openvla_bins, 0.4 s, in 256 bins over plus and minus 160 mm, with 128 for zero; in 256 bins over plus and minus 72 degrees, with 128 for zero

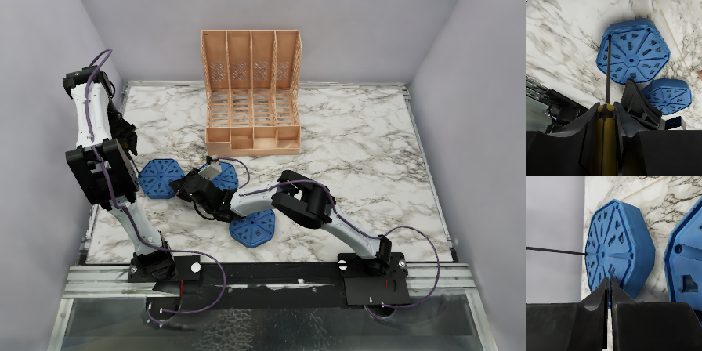R -283 26 1029, -64 -47 61, 49 36 79, 0. L -388 -67 927, -8 51 86, 63 -64 44, 17. Camera 967, 3 -48 -88

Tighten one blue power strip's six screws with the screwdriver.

128 128 128 128 128 128 0 127 129 128 128 128 128 1
